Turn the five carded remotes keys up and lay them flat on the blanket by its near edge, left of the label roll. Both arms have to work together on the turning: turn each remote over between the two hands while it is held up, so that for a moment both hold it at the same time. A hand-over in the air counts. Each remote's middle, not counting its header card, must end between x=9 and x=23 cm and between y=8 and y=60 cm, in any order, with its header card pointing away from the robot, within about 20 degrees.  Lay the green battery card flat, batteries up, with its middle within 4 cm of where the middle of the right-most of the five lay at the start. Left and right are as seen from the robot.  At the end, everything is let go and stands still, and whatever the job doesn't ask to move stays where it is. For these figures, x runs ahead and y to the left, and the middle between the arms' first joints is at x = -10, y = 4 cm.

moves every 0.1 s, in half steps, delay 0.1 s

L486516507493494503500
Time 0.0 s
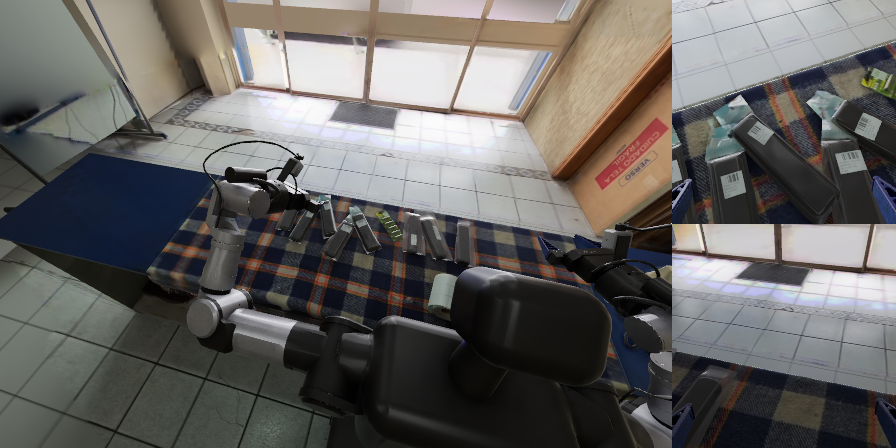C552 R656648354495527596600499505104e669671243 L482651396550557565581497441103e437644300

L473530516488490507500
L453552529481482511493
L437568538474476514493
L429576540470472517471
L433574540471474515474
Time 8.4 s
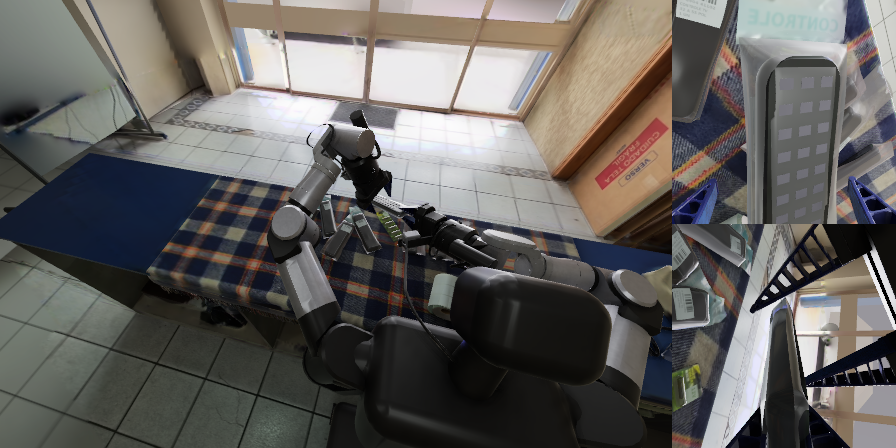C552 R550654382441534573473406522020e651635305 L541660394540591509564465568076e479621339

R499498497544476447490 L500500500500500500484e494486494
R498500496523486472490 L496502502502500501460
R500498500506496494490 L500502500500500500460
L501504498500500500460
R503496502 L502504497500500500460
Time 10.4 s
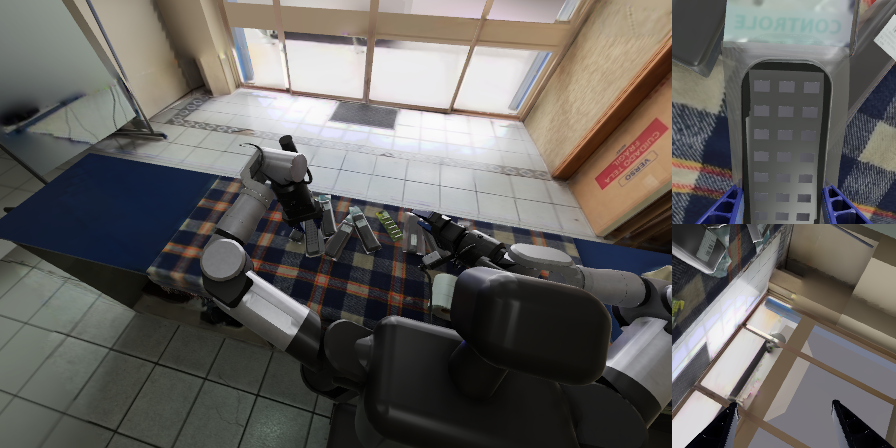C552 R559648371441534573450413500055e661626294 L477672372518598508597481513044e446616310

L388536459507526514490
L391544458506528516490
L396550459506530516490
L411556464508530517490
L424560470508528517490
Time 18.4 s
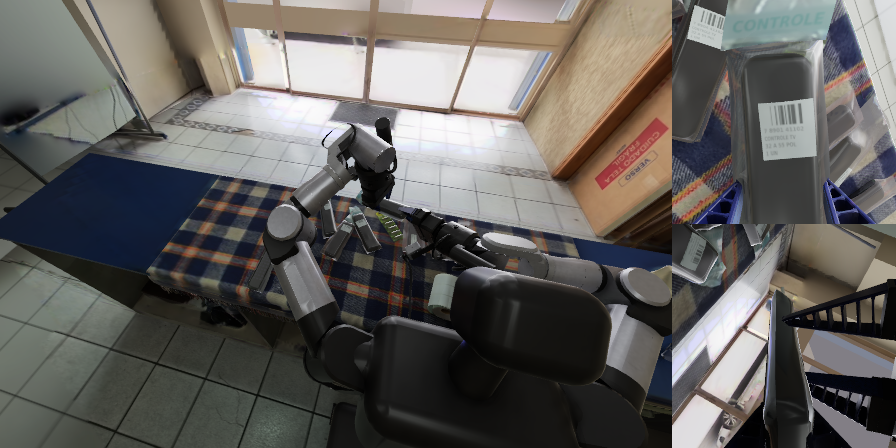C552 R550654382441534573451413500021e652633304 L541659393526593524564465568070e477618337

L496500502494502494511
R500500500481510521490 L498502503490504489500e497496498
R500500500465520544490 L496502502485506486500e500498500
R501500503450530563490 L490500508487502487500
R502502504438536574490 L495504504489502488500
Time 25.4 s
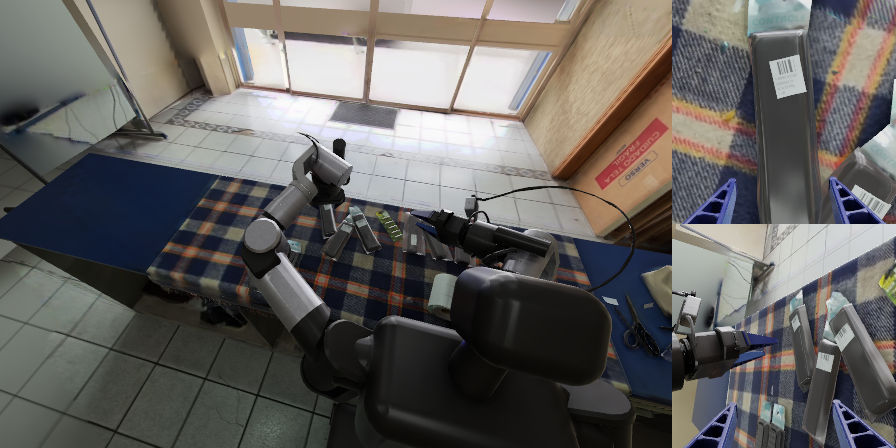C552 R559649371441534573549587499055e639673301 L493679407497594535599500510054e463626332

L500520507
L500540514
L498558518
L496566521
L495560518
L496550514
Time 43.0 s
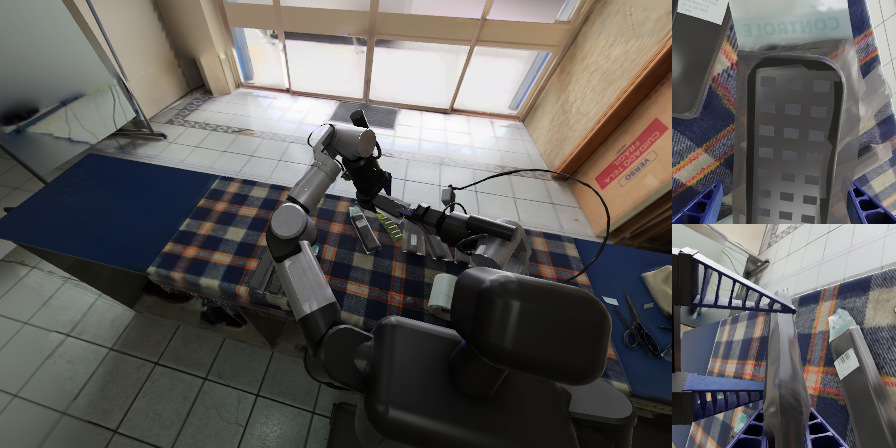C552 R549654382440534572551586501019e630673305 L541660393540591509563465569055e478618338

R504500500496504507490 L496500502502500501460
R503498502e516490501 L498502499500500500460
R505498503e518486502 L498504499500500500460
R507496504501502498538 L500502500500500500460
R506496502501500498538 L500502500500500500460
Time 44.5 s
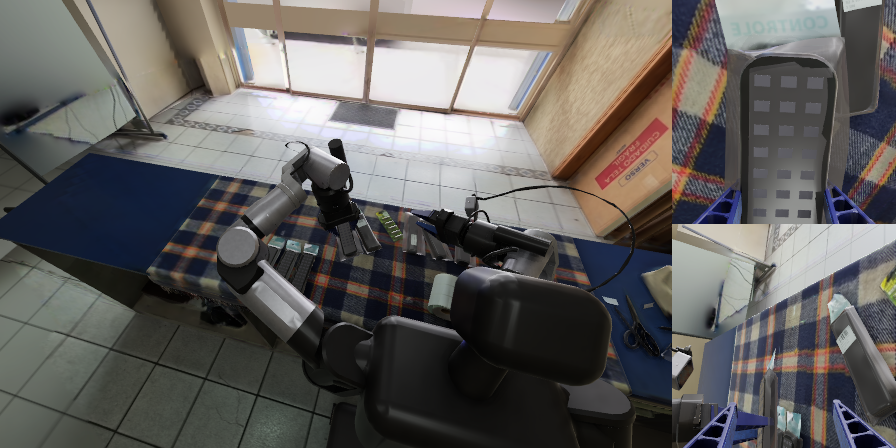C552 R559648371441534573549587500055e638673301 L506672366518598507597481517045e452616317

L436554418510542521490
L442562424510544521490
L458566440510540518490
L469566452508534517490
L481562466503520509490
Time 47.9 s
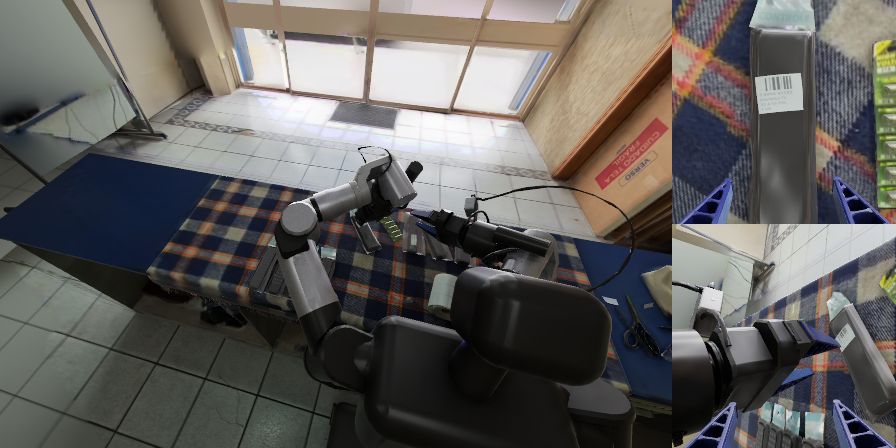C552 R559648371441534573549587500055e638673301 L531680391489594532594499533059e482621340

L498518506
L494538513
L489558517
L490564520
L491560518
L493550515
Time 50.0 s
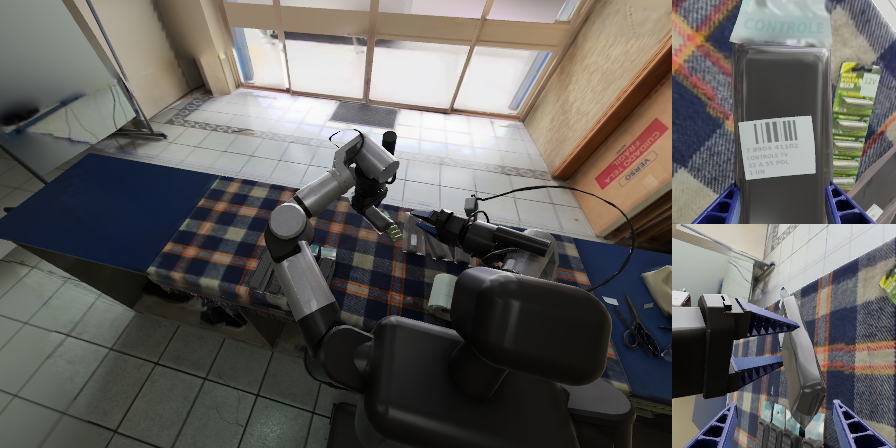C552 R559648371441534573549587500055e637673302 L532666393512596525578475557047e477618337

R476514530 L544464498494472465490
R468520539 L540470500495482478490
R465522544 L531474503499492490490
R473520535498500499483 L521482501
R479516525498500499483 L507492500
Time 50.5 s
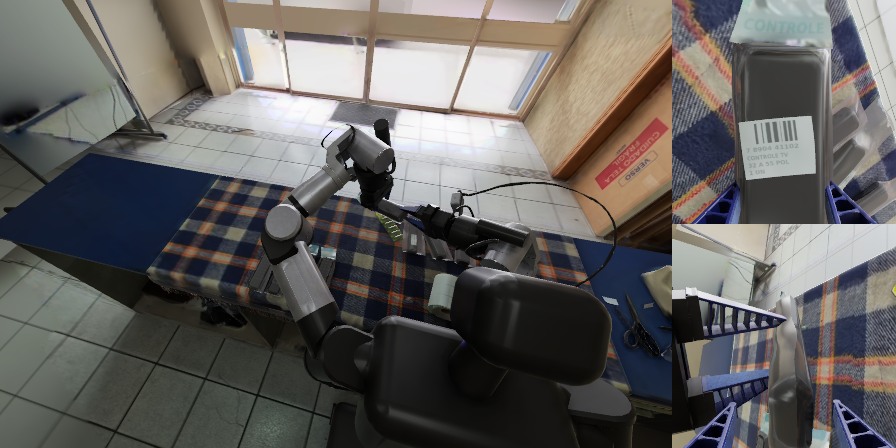C552 R551653380440534573549587499048e633673304 L541660393526593525564465568047e476617336

R490506515500500500491 Le500488496
R497502505 Le500488496
L498496503
hold
hold
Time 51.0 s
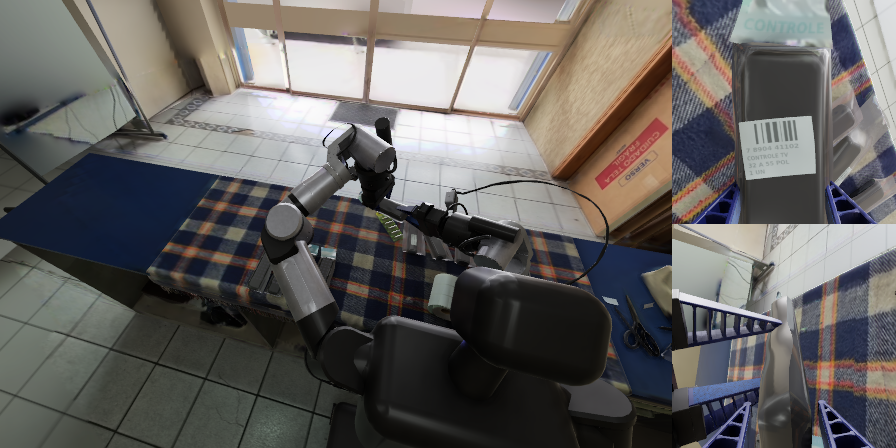C552 R550653381441534573549587499039e631673305 L541659393526593525563464568047e477615336

hold
hold
hold
hold
R499502502500500500461
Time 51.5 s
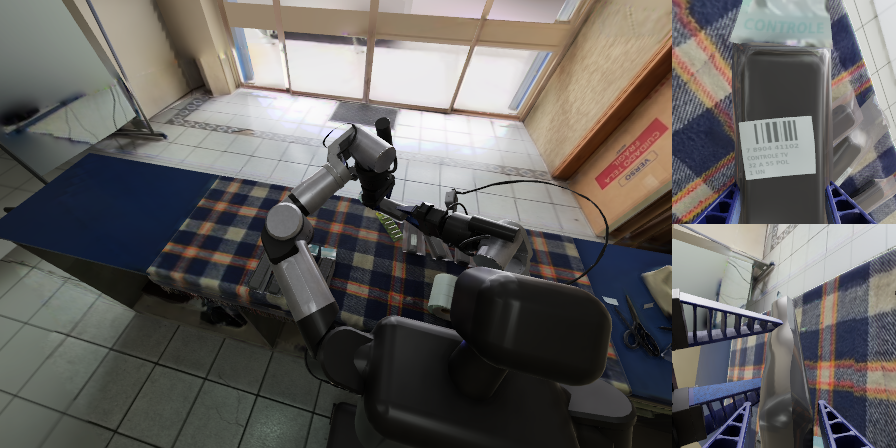C552 R550653382440534573549587499039e631673305 L541659393526593525564464568047e477615336

R498502503500500500461
R499502502500500500477
R497500501500500500479
R500500500500500500479
R500500500500500500479
L501500498498500499530
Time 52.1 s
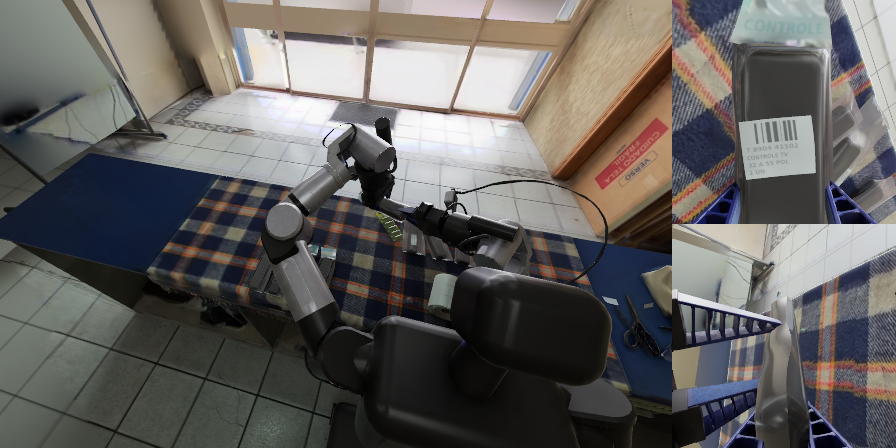C552 R550654382440534573549587499022e631673305 L541659393526593525563464569047e477615336

L498500499498500499530
L497500501497502498525
L497500501494504494506
R500500500519490479490e521478504 L499504502490506489500
R500500500535480456490e533464507 L498504503487506487500
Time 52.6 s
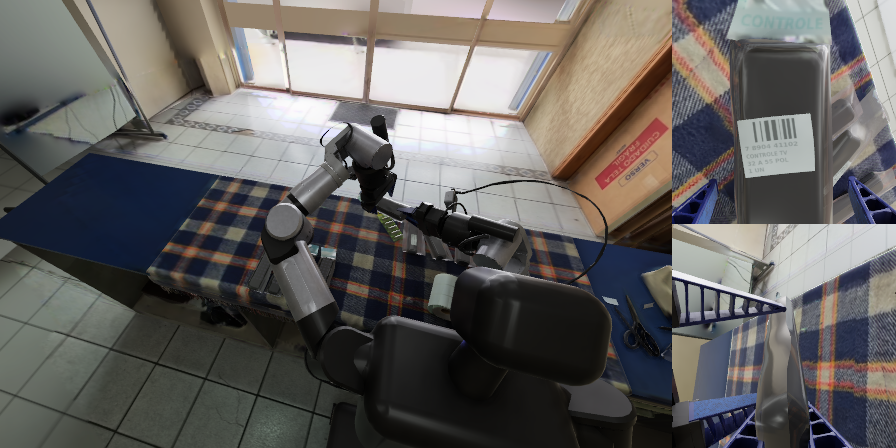C552 R550654382440534573555583506021e633671305 L541659393531593520564464567076e477616336

R500500500551470435490 L495504504487506487500
R498500499562464423490 L496502502489506488500
R500502500565464418490 L498502503491504492500
R498500496568460417490 L499502502493502493500
R499498497569460416490 L499502502496502495500
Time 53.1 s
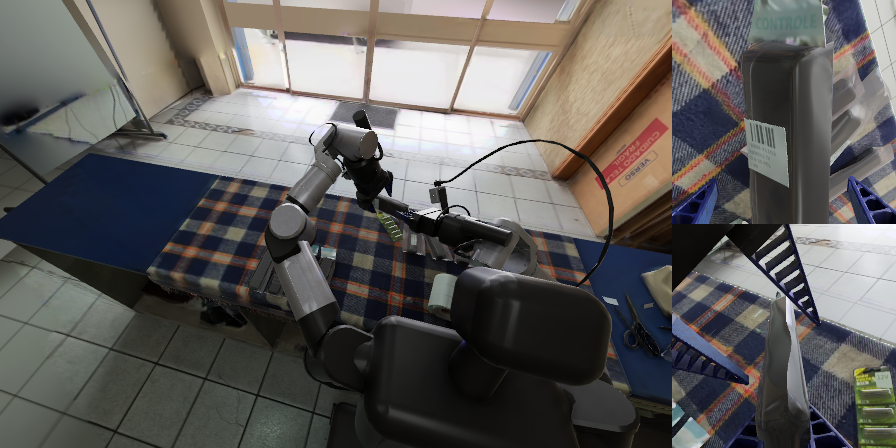C552 R550654382441534573578500563021e642657307 L541659394540591511564464568076e478618338

R501502498569462416490
R498500496569460416490e520458499 Le499490497
R499502497569460416490e518460498 Le499488494
R498500499568462417490 L494500501
R501502498567462415490
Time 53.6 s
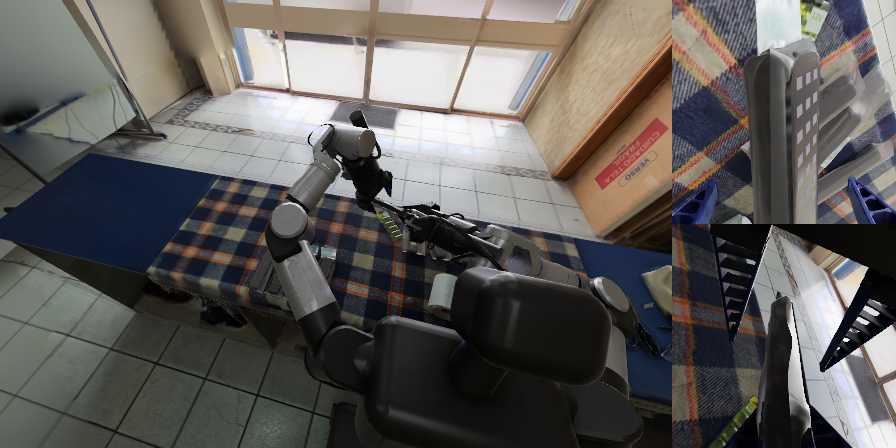C552 R550654382441534573524421556021e648646306 L541659394541591510564464568076e478617337

R499502497566462416490
R501502498565462421490
R499502497554468435490 L500498500500500500485
R503502499542476446490 L500498500500500500485
R501500498521488471490 L500500500500500500460
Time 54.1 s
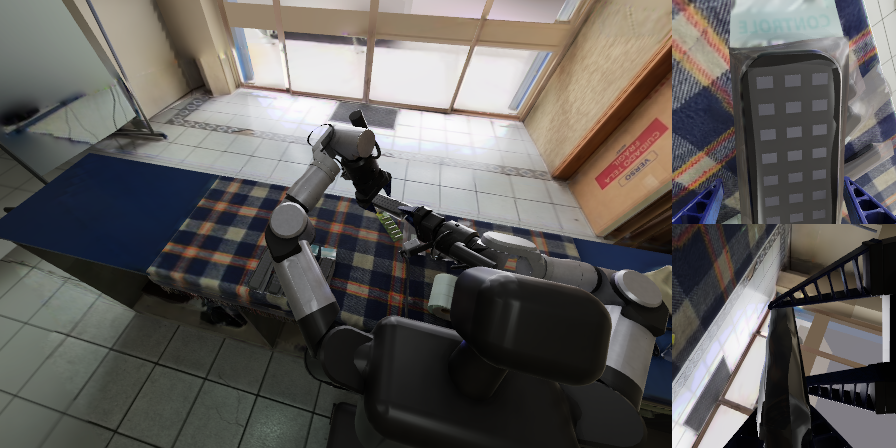C552 R550654382440534573453412503021e651635304 L541660393541591510564464568062e478617337

R503500499506498494490e501498498 L500502500500500500460
R502498501 L498502499499500502460
L500504500499500502460
R503498502500502500535 L500504500500500500460
R504498500500502500535 L500504500500500500460
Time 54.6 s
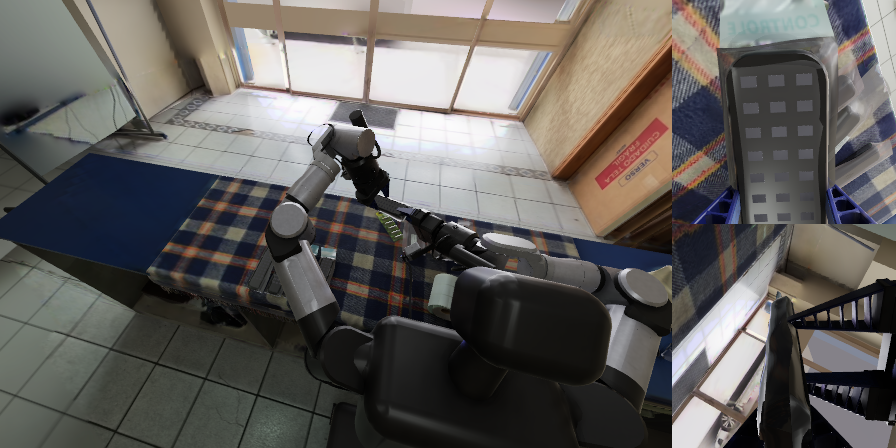C552 R550654382441534573450413500038e654632302 L541660393541591510564464568047e476617336

R517492485500500500527 L479508491501506503490
R530486472500500500507 L460514481503512507490
R558482461 L440522457507526514490e446492472
R581480452 L431526434511542519490e438490463
R596480458 L430530417514548523490
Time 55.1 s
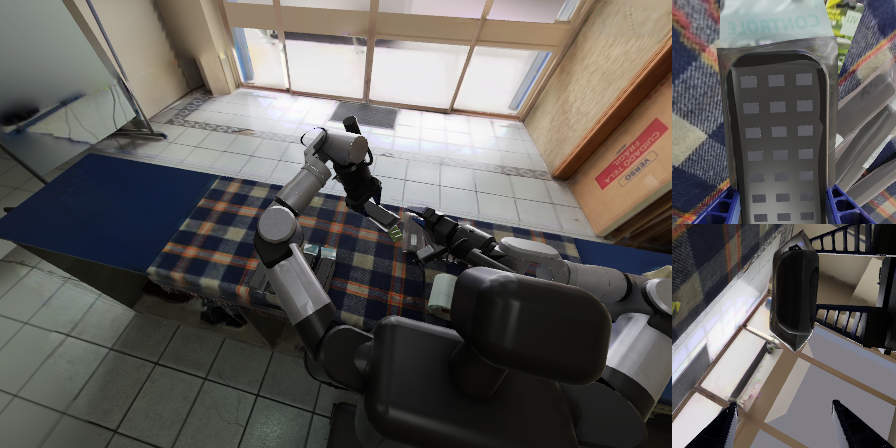C552 R564649374441534573451413500055e663627289 L527665383531595507582469547047e466616330

R599484461 L434534403513550525490
R595486466 L442538394513550525490
R589488469 L446544392514550523490
R566494476 L455554397514550523490
R544496483e504466446 L461560401513548525490
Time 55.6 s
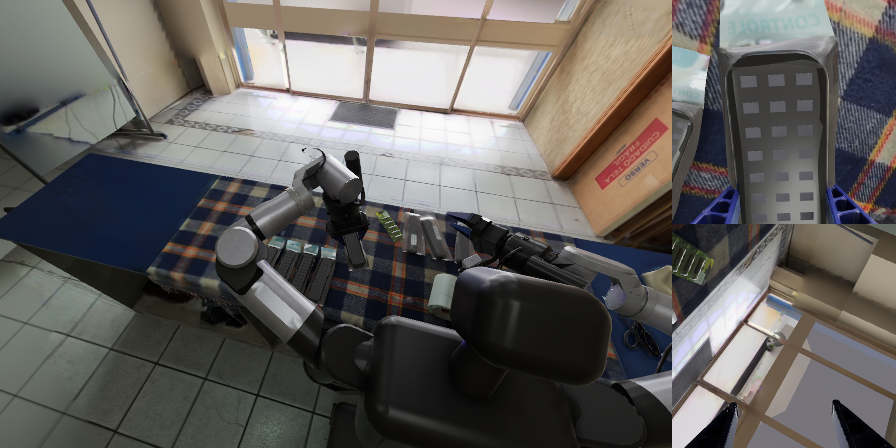C552 R585645366441534573451413500055e673619268 L513675359515599509599485507047e453615318

R518498490e498474473 L472566418512546522490
R507502497 L478570434511544519490
L485570453506528513490
L492566469501512506490
L495552482
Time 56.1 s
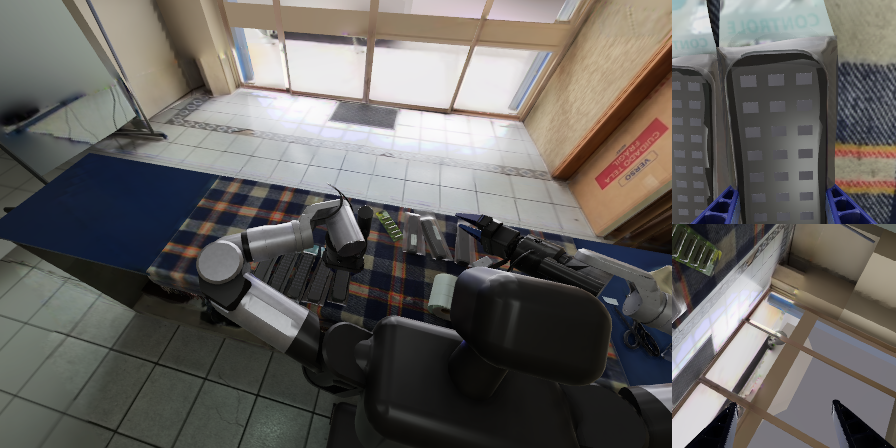C552 R588645365441534573450413500055e673615262 L507692344504599515597500477047e447615311

L498540489
Re497486498 L500522496500500500515
Re494484498 L502508497498500499515
L503502499498500499512
hold
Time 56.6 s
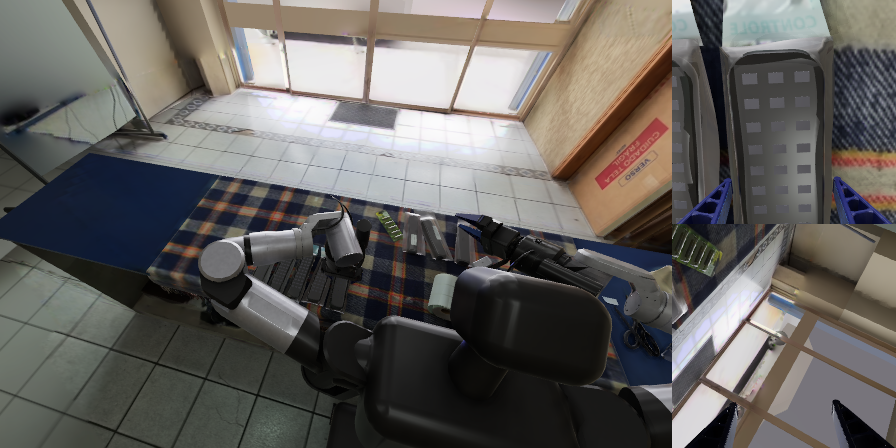C552 R587645365441534573451413500055e673614262 L507697343504599514597500477060e446616311

hold
hold
hold
hold
hold
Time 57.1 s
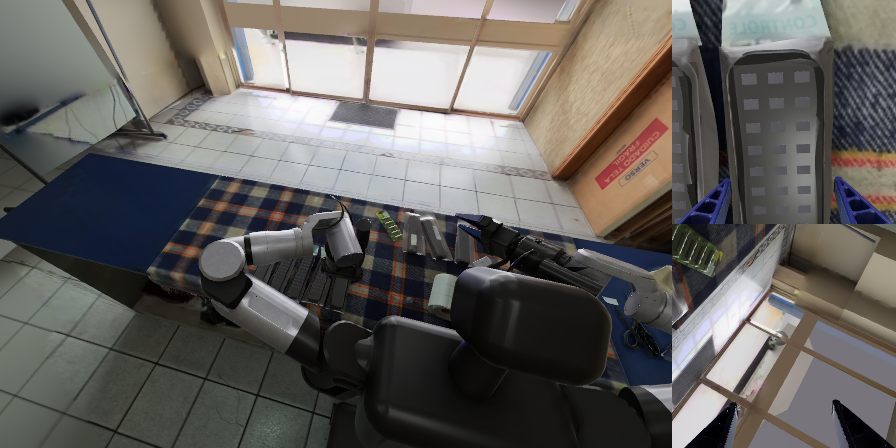C552 R588645365441534573450413500055e673614262 L507697343504599514597500477060e447616311

hold
L505474503
L508446505
L537424538509486501500
L561416563513472501500
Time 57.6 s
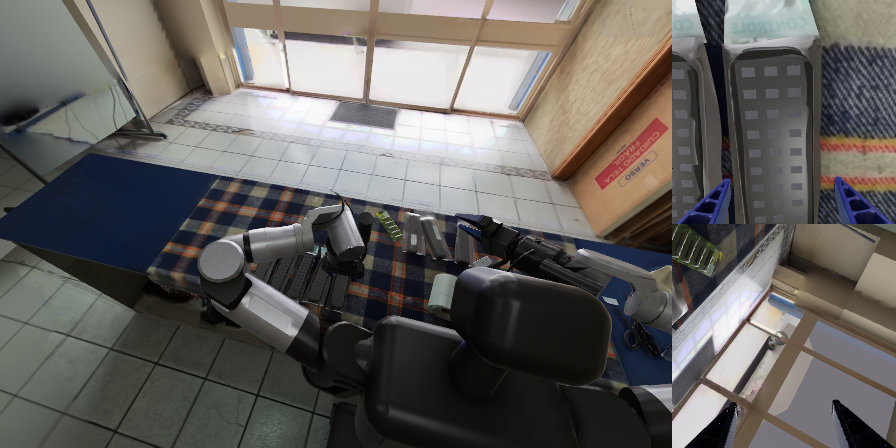C552 R588645365441534573451413500055e673613262 L512686347501599515599501485060e454615318

L584436580514470500500
L593460589514468500500
L596480588512470500500
L596488591510472499500
L595492590510472499500
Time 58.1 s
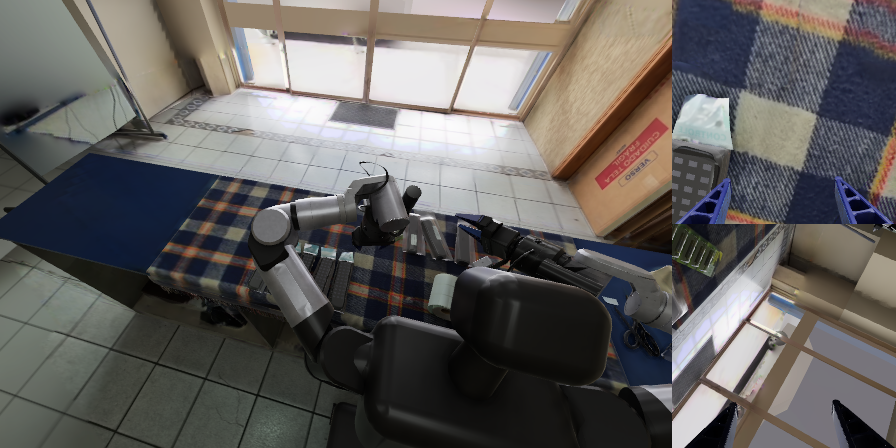C552 R588645365441534573451413500055e673613262 L537679370495597526599501512060e479616335

L593494591512470500500
L591490587509470501500
L586486584509470501500
L562484566509476501500
L540484545507484500500
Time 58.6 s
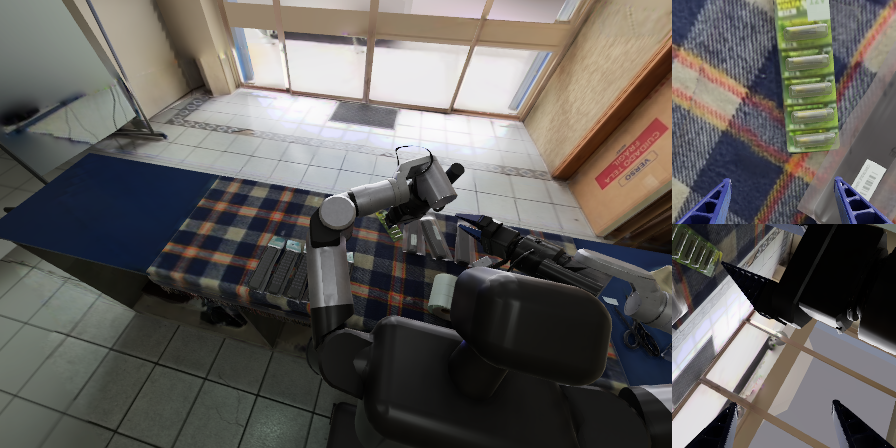C552 R588645365441534573451413500055e673613262 L558677389488594531594500535060e505616341

L518488524504490500500e533488493
L503494507e509488494
L498494503
L499496502
L499496502
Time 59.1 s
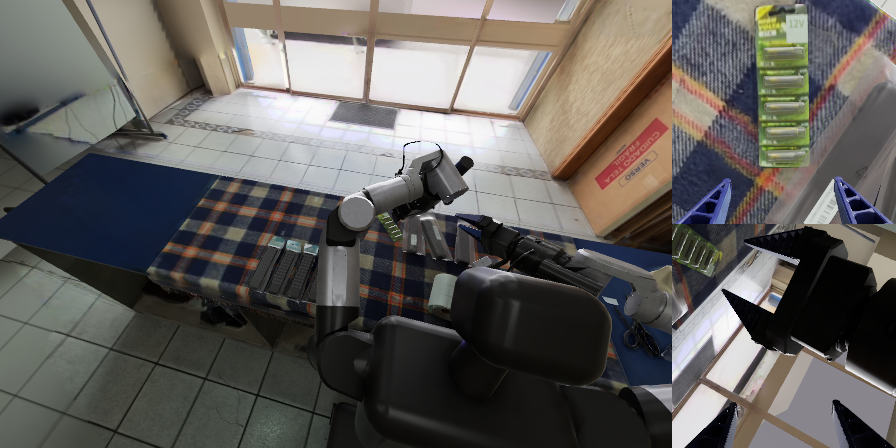C552 R588645365441534573451413500055e673613262 L559676391487594532593500537060e511617341

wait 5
L496526509
L494550517500502500500
L488572523
L488578526
L490570520
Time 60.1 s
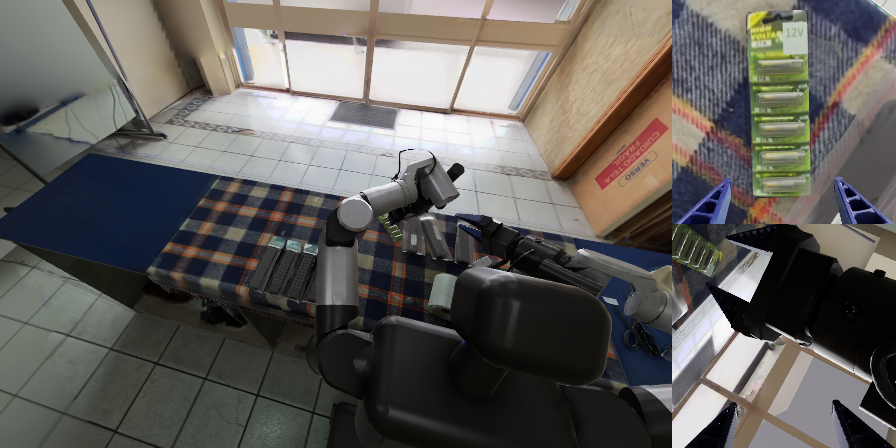C552 R588645365441534573451413500055e673613262 L558688396488594533593500537060e511621342

L492558516
L494544513
L495534508
L498518503
L499510502
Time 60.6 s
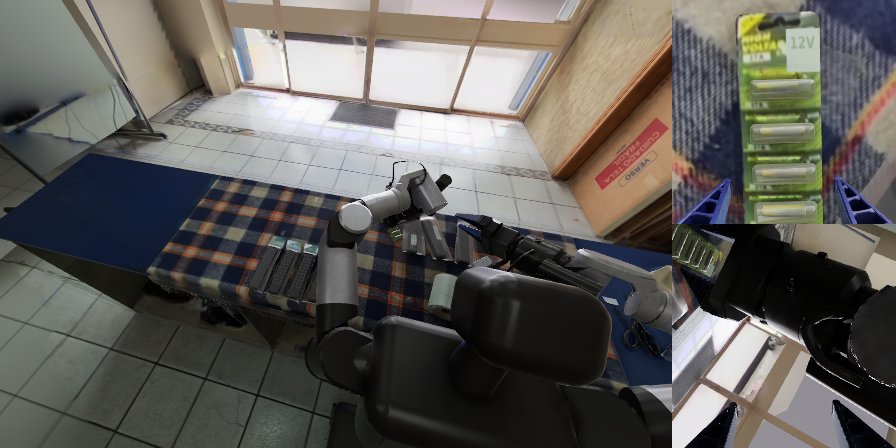C552 R588645365441534573451413500055e673613262 L556698399487594532593500537060e510626343

L502506501500500500460
L500506500500500500460
L500504500500500500460
L500502500500500500466
L493478496500500500466
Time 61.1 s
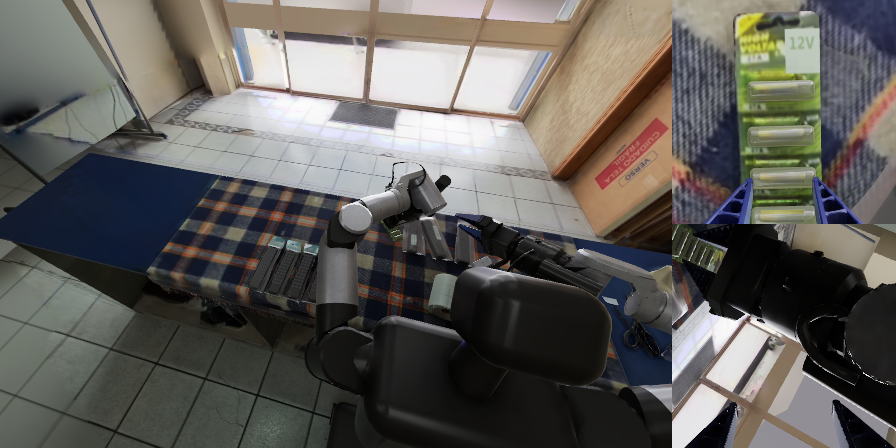C552 R588645365441534573451413500055e673613262 L556698399487594532593500537036e507625343

L487454494498500499466
L453442484
L420444470
L411478464
L421510463
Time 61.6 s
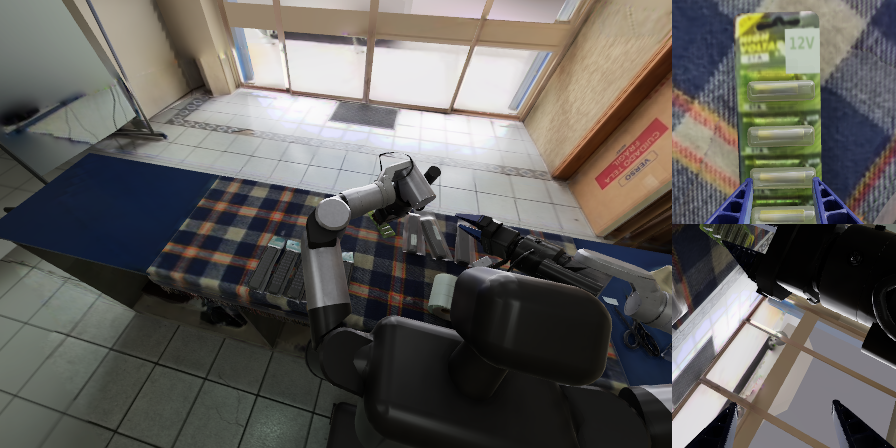C552 R588645365441534573451413500055e673613262 L539688393488594532593499538036e493621342

L437540472
L459550483
L480546487
L492534495
L498518499500502500524
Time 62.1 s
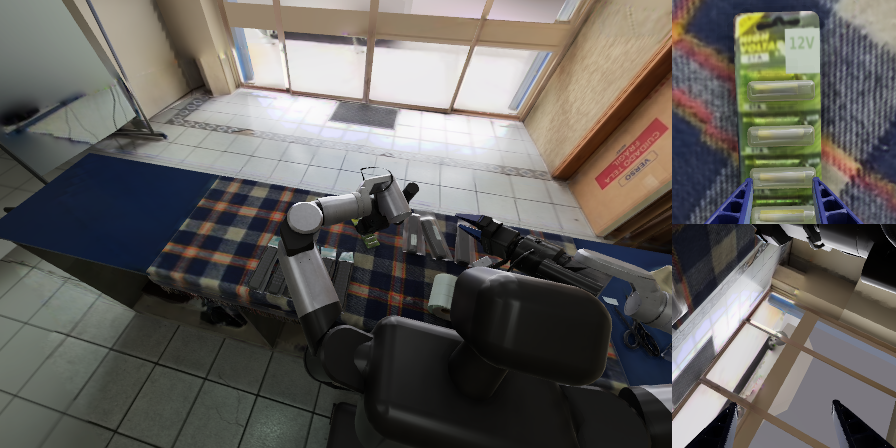C552 R588645365441534573451413500055e673613262 L531697390488594532593499537036e482622340

L498508499500500500524
L500502500502500501519
hold
hold
hold
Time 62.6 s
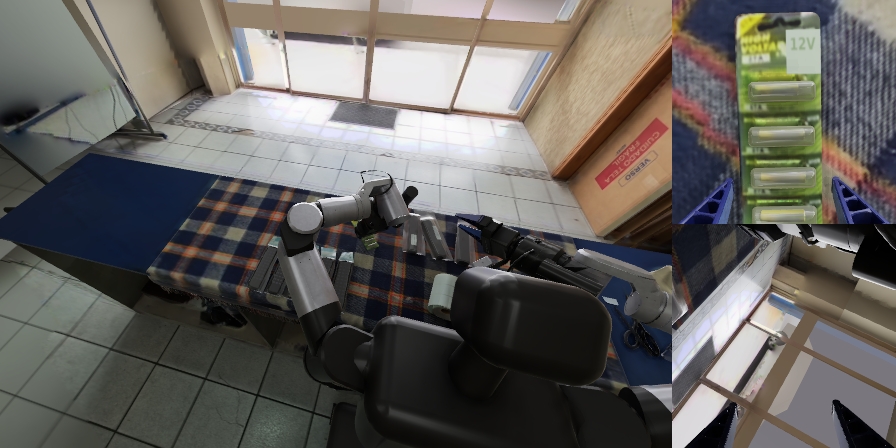C552 R588645365441534573451413500055e673613262 L531698390488594532593500537058e482622340

hold
L501482498
L502462497
L506430487
L505410477
L509408475
L508416472
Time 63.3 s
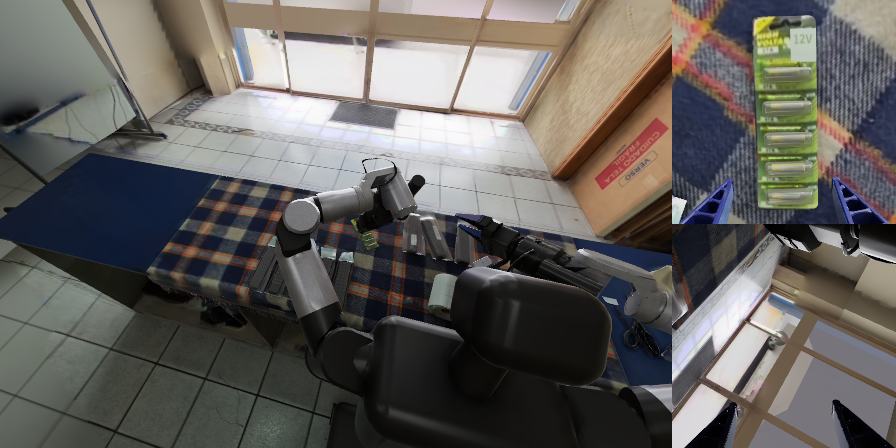C552 R588645365441534573451413500055e673613262 L532682385487594532593500537058e482616338

L507438478
L506456487
L502478494
L500490500
hold
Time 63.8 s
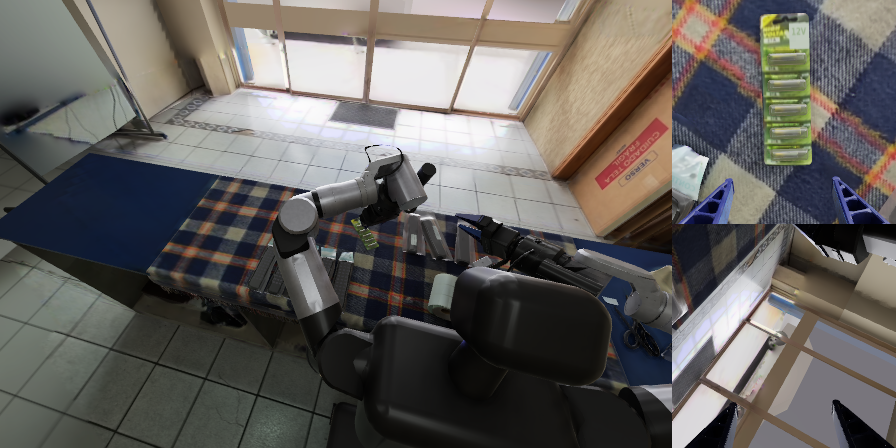C552 R588645365441534573451413500055e673613262 L533672382487594532593500537058e482611336

hold
hold
hold
hold
hold
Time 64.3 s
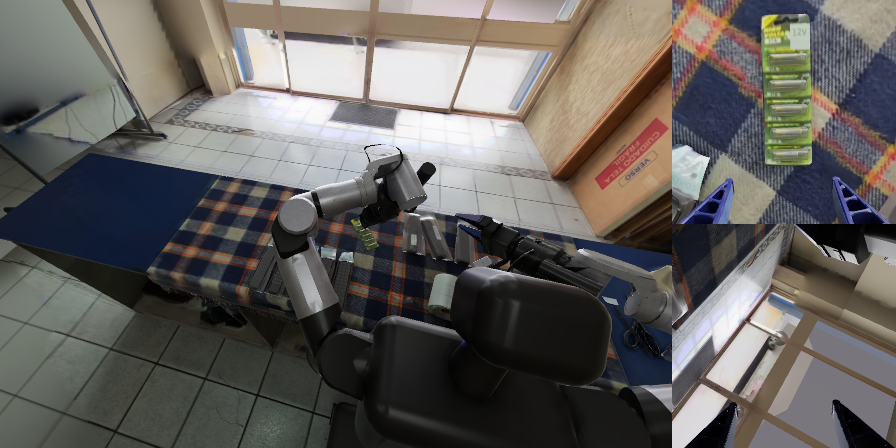C552 R588645365441534573451413500055e673613262 L533672382487594532593500537058e482611336

hold
hold
hold
hold
hold
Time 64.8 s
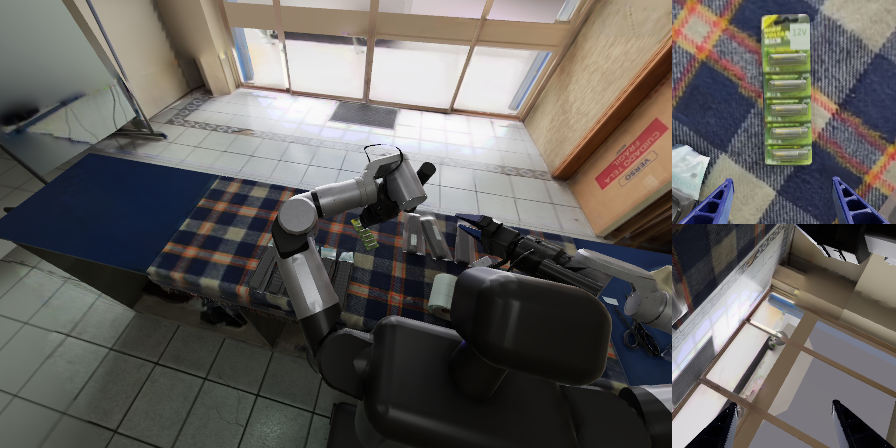C552 R588645365441534573451413500055e673613262 L533672382487594532593500537058e482611336

hold
hold
hold
hold
